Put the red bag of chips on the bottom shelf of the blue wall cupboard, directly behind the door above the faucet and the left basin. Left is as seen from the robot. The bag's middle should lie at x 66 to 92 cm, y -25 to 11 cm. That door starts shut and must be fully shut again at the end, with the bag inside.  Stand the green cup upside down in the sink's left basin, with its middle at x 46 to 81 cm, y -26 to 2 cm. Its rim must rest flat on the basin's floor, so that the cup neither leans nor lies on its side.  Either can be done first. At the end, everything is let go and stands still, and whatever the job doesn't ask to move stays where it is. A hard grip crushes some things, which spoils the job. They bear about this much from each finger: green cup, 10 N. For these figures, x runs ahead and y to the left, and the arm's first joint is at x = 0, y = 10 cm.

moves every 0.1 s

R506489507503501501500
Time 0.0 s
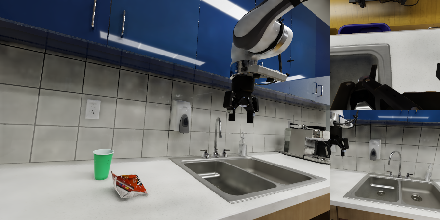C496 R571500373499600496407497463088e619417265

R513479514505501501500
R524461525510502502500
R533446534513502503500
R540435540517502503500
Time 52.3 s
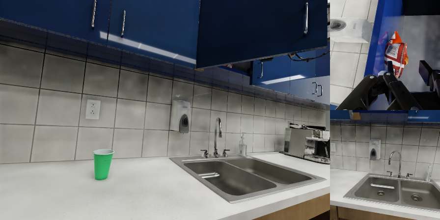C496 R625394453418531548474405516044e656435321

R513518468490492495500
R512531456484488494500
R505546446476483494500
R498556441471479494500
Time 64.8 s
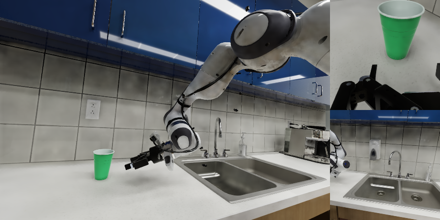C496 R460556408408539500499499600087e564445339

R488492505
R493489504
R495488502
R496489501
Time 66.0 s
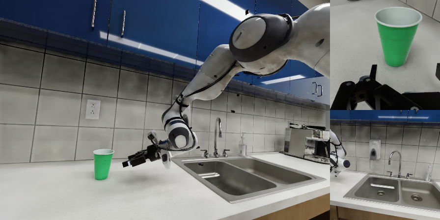C496 R457554409407537499499500600087e564447341

R502500498
R502501498
R502501498
R502500498
hold
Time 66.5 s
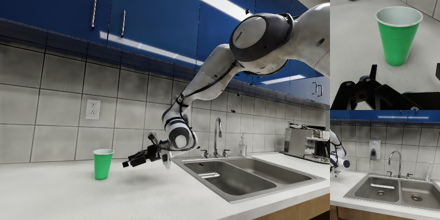C496 R458554409407538499499500600087e564447340

hold
hold
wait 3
R489505500
R478508499
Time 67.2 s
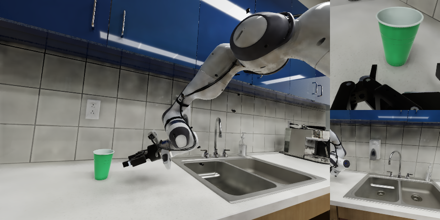C496 R458554408407537499499500600087e564447340

R464514499
R452519501
R447524504
R447527507
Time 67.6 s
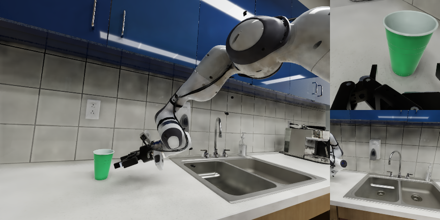C496 R448555405407538497497500600087e561450340

R453527510
R458525512
R465521513501503501500
R469518513501503501500
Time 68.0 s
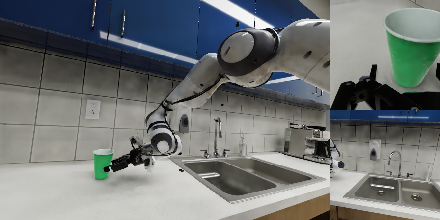C496 R439560405408538496496500600087e555458341

R474516512500503501500
R476515510500503500500
R479513509
R482512507
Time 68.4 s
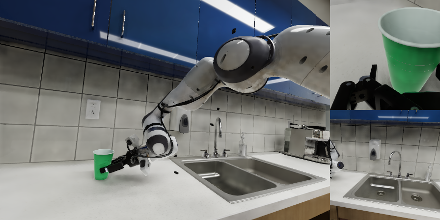C496 R435561406407538497497500600087e553462341

R485511506500502500485
R488511506500502500485
R490510506501502500489
R491510506
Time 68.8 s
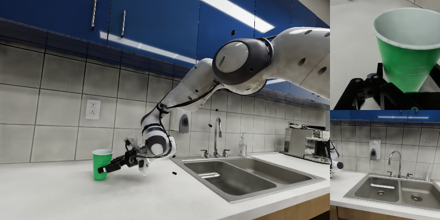C496 R433562407407537497497500600072e553463341

R491510505
R492510505
R492509504
R494506504
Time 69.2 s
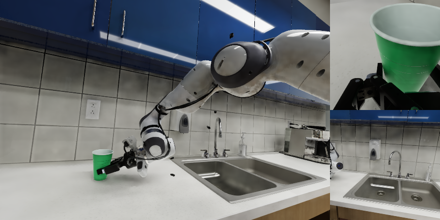C496 R432564407407538498498500600073e552465342

R496503503
R499500503
R501498502
R502498501
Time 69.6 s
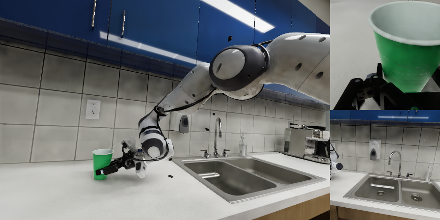C496 R431564408407537499499499600073e551467342

R502498500
R502499499
R501499498
R501499498
R501499498
R501499498
R502499498
R502499499
R502499499
R502499499
R501499498
R501498498
R501493498
R501487498
R501481498
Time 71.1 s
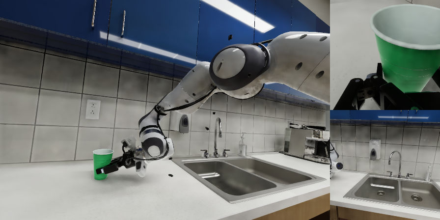C496 R431563408407537499499499600073e551466341

R502478498
R504478497499500497500
R507479497498499495500
R517485496498496490500
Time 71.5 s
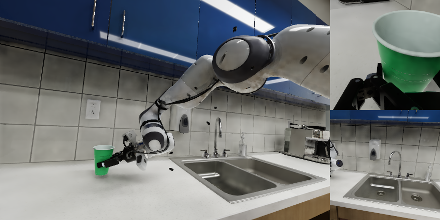C496 R431556409407538499498497600073e552461340

R527491496498494486500
R544496497499490482500
R556498496500487479500
R567498494500484477500
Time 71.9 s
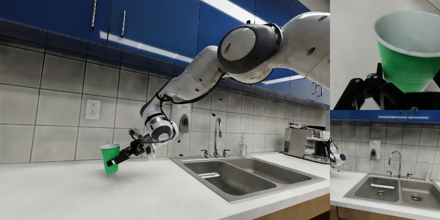C496 R443555410416554491487496599073e555454338

R573497492500482476500
R576498490501481476500
R576499489503481475500
R575501488505481473500
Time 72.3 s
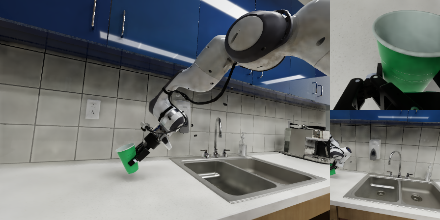C496 R465555411434573481468496595073e560446336

R574502487507481472500
R569505488510482470500
R565507489512484469500
R550511490514488468500e496486476
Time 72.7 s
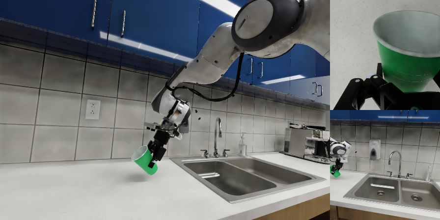C496 R486556410462591481450498586073e561441330

R538515492516491467500e488493474
R521517496518495468500
R509519499519498470500
R502518503519500474500
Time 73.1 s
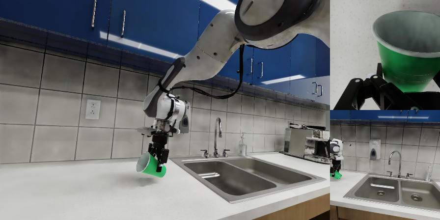C496 R494560406493600494444501583073e557439322

R500519507518500476500
R500518511516500479500
R499515514515500482500
R497510515511500488500
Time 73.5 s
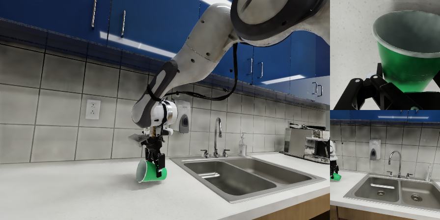C496 R496564405512599506444501583073e550443316

R495506515508500492500
R494503514506500495510
R494502514504500496510
R494501512504499497506
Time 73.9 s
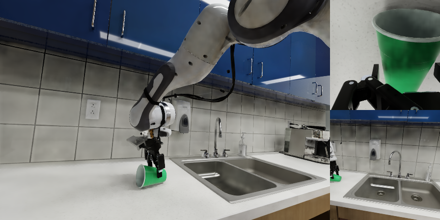C496 R496565407515598509445500583083e548445315

R494502510503499497500
R494503507503499497500
R496503505
R497503502
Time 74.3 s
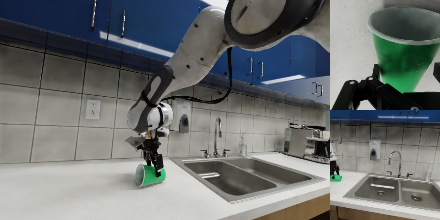C496 R494565409517598513444499583082e547446315

hold
hold
R501498497
R501498497
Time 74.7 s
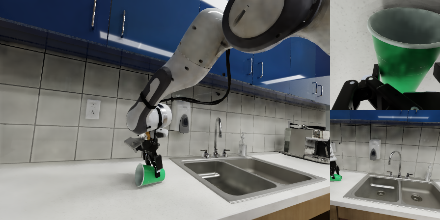C496 R494566409518597513444499583082e546447315

R502498498
R501498498
R501498498
R501498498
R501498498
R501498499
R501498499
R501499499
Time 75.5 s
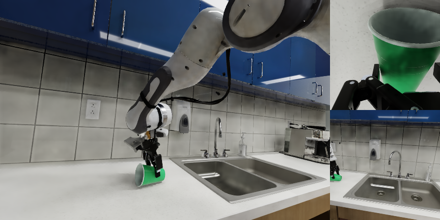C496 R494565409518598513444499583082e546447315

R501499499
R501500498
R501501498
R501501498
R501501498
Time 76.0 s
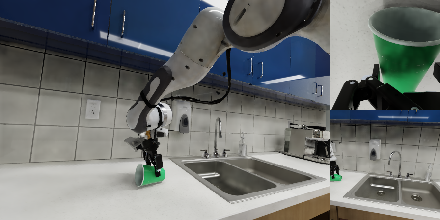C496 R494565409518598513444499583082e547447315

hold
hold
R501497500494500509500
R502495502489500517500
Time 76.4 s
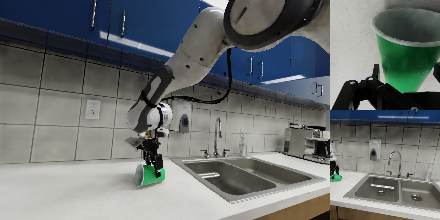C496 R494565408516598510445501583082e548446317

R502491504483500527500
R503487507480499534500
R503486507478499538500
R503487505478500539500
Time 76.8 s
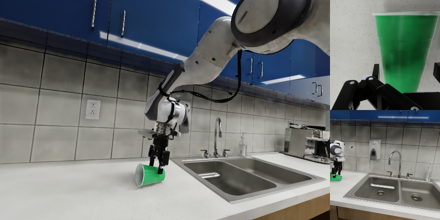C496 R495562409484598488445501583082e559441327

R501490501478500538500
R499493499477499537500
R497497499479499535500
R495500502480500534500
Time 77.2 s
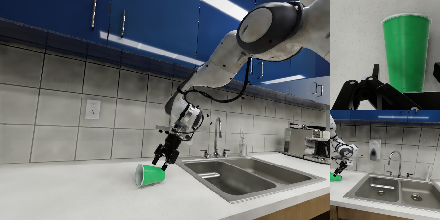C496 R497557407451580465444501583082e570440338

R494505507483500529500
R493509510485501526500
R492513512491501517500
R492515512495501510500
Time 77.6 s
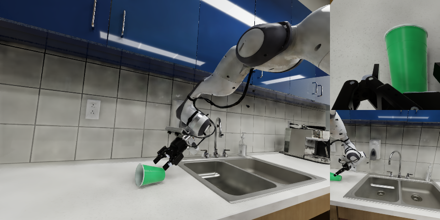C496 R497556407434560455444501583082e575444346

R492514511498501505500
R491512510
R493512510
R496513511
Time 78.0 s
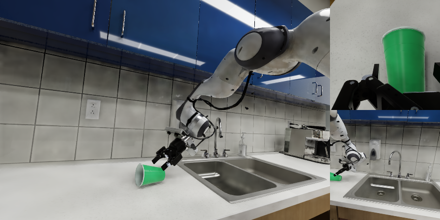C496 R495556407433558454444500583082e575446348

R499514510
R501512507
R502507505
R501502502
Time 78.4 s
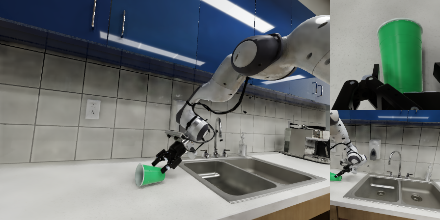C496 R495560409432557455445500583082e574449350

R500498501
R500496499
R500497498
R501498497
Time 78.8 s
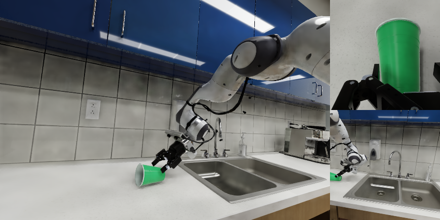C496 R495559410431557455444499583082e574450350

R501499497
R501499497
R501499497
R501499498
R502499498
R502498498
R502498498
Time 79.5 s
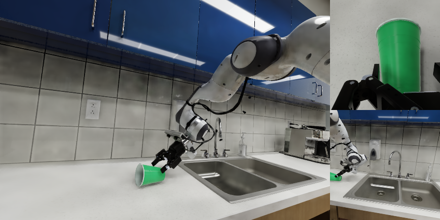C496 R495559410432557455444499583082e574449350

R501499498
R501499498
hold
hold
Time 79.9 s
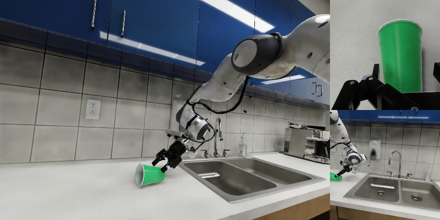C496 R495559409432557454444500583082e574449349

hold
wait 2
R496499496500501499500
R493498491500503499500
R493498492500503499484
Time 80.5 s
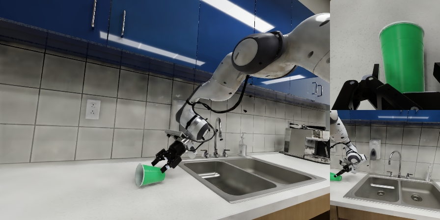C496 R495558407432557454444500583080e574448349

R495499495501503500484
R497499499501502500488
R499500502
R499501504
